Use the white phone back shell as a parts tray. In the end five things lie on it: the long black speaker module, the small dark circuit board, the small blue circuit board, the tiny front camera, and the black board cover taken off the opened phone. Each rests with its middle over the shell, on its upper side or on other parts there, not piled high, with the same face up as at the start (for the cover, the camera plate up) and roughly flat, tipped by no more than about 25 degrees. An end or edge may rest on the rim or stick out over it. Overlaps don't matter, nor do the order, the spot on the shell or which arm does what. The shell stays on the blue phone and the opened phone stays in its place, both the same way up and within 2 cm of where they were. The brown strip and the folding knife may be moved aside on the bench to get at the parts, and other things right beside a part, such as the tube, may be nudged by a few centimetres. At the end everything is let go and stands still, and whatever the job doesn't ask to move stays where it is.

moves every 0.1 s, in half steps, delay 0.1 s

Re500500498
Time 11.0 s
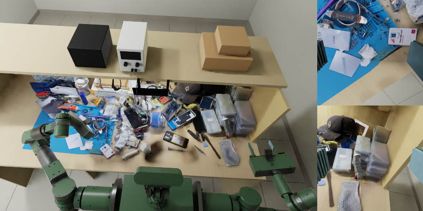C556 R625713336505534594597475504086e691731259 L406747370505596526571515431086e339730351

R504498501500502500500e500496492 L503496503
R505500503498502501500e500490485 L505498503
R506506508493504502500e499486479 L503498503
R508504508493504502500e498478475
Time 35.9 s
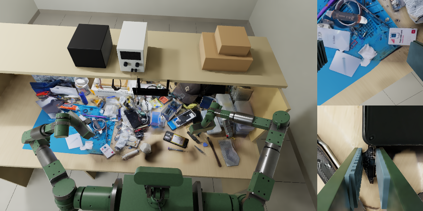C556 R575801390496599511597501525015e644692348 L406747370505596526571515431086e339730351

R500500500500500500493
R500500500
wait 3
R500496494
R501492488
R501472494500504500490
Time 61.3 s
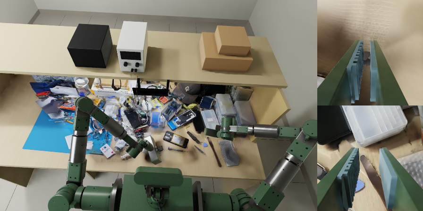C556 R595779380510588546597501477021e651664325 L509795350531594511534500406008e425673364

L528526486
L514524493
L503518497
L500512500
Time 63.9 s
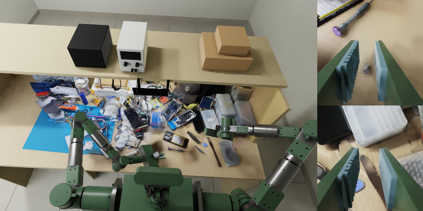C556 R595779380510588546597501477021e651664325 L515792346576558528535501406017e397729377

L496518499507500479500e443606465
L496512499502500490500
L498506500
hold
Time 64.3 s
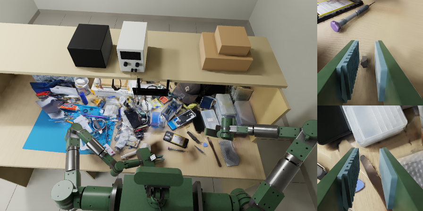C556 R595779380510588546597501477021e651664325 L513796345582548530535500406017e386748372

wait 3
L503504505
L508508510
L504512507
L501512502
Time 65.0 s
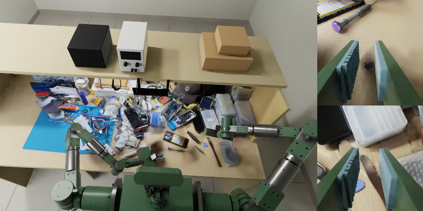C556 R595779380510588546597501477021e651664325 L514797347582548531535501406017e386748372

L500508500
hold
hold
hold
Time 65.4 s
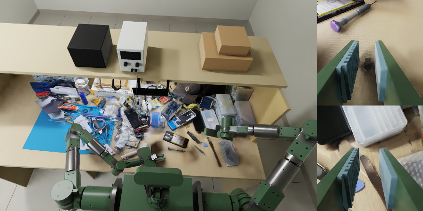C556 R595779380510588546597501477021e651664325 L515798347583547531535501406017e386749371

L498502500
L494504499
L496506499
L498508500
L498506500
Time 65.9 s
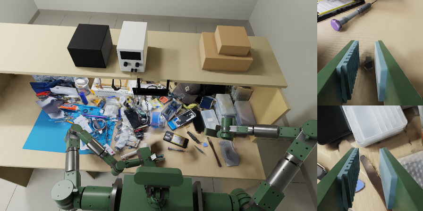C556 R595779380510588546597501477021e651664325 L514798347583547531535500406017e385750371

L498504500
L500502500500500500489
L500500500500500500489
hold
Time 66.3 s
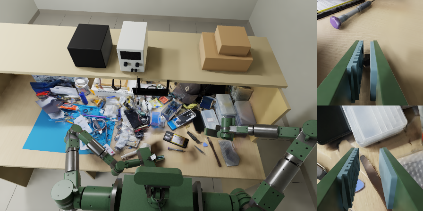C556 R595779380510588546597501477021e651664325 L514799347583547531535500406008e385750371

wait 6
L500486500
L502472500
L507464504
L511458505
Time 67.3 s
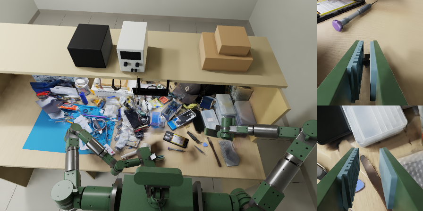C556 R595779380510588546597501477021e651664325 L514796347582548531535500406008e386748372

L515460506
L519462507e522474510
L519470507e519482507
L516478504
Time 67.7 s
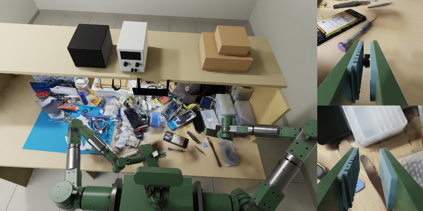C556 R595779380510588546597501477021e651664325 L517789349582548531535500406008e389741374

L508488502530516512500
L502496500561534521500
L500498502566538525500e528430511
L500498502568538525500e533432508
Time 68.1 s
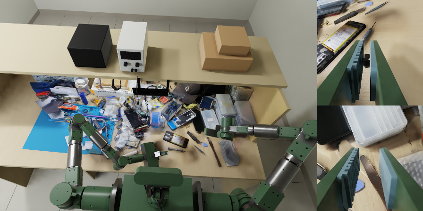C556 R595779380510588546597501477021e651664325 L519785350582547531518530406008e395729377

L502498500566538523500
L502498500566538523500
L500498500568538525500
L500498500568538525500
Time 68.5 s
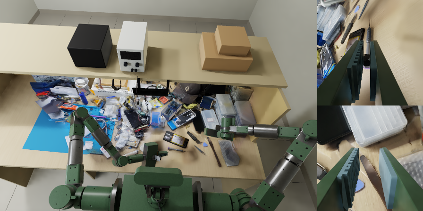C556 R595779380510588546597501477021e651664325 L519785349583547531483573434008e404714377

L502496500566538525500e548436489
L500498500566538525500e549440487
L500500500566538523500
L502498500568538523500
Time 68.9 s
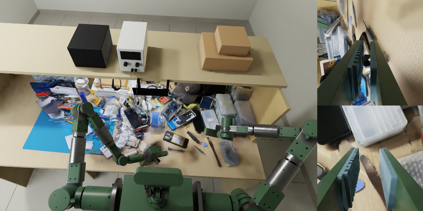C556 R595779380510588546597501477021e651664325 L519785349583547531454588486008e415698375

L500500500568538525500
L500500500568538525500
L500500500568538525500e567448463
L500500498566538525500e561456464
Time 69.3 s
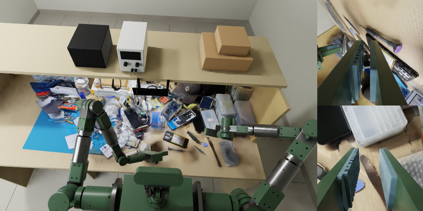C556 R595779380510588546597501477021e651664325 L519785350583547531444569545008e431683367

L500500498566536525500
L502498500568538525500
L502500500566538525500e549472463
L500500500566538525500e533486475
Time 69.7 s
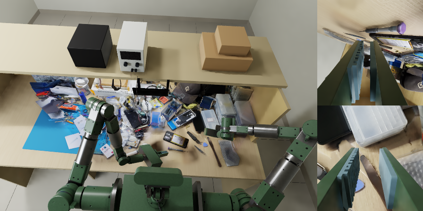C556 R595779380510588546597501477021e651664325 L519785349582547531454523586007e446674358

L500512500536520513500
L500526498508504502500
L500536498e479556544
L500542498e464568553
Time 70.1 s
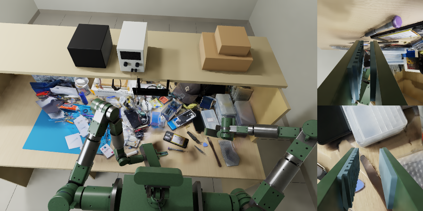C556 R595779380510588546597501477021e651664325 L519788349583547531465499594007e451677357

L498540500
L500536500
L500528498e477544527
L500520498e465540530
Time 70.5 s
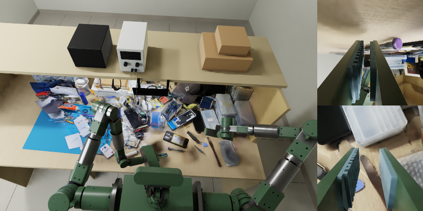C556 R595779380510588546597501477021e651664325 L519797350582547532465499594007e447688364

L500510500498498500515
L500502500498500500515
L500500500500500500505
hold
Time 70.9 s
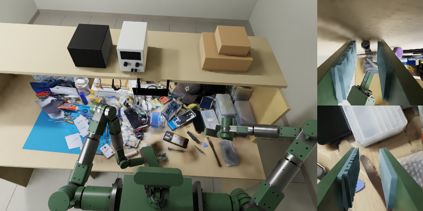C556 R595779380510588546597501477021e651664325 L518799349582547531465499594022e444693367

hold
hold
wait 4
L493496496
L487494495
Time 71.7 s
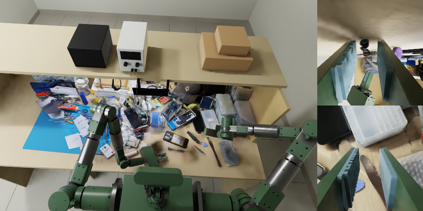C556 R595779380510588546597501477021e651664325 L518799349582547532465499594022e444693367

L491496496e472506514
L495496497e469510515
L498498500498500500478
L500500500498500500478
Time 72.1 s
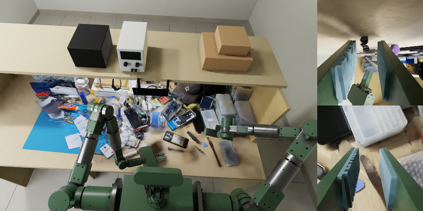C556 R595779380510588546597501477021e651664325 L516798349582547532464499593014e440694369

L500500500500500500494
L500500500500500500495
L500500500500500500495
L506500501
L512500503
L513500505
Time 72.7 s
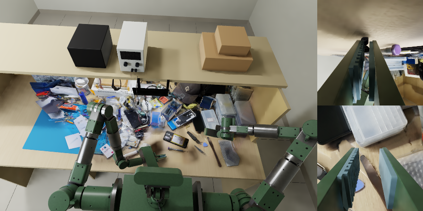C556 R595779380510588546597501477021e651664325 L517798349582547532465499594006e440694369

L513500505e490506506
L511500505e486510507
L509500504
L498480500
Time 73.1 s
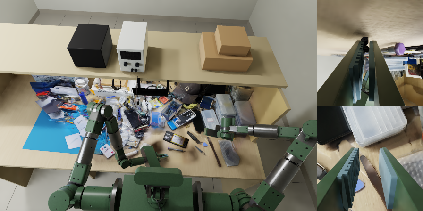C556 R595779380510588546597501477021e651664325 L520798350582547531465499594006e439694369

L487462495
L479446495
L475436494e450444494
L486462499474484489514e430498515
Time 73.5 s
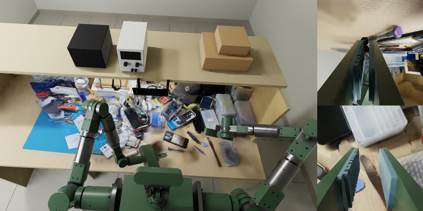C556 R595779380510588546597501477021e651664325 L517789348582547531465499594006e434688369

L497492503445468480513
L500502502439466479500
L499504504439466479500
L502502500438464476500
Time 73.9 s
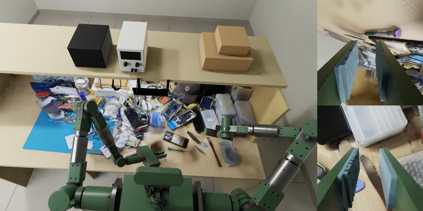C556 R595779380510588546597501477021e651664325 L516786348582548531451532581019e420692373

L502504500440464477500e429590519
L502504500440466477500e431592513
L501504502437466478500
L502504500437466478500
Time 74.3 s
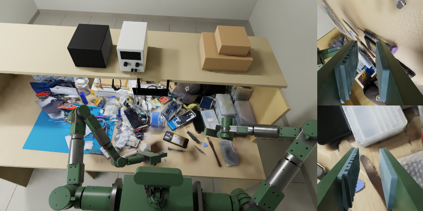C556 R595779380510588546597501477021e651664325 L517786348583547531444575535019e405711377

L502506500439464479500
L504508501435462496500
L504510501429460511500e518466501
L504506501433456514500e533448500
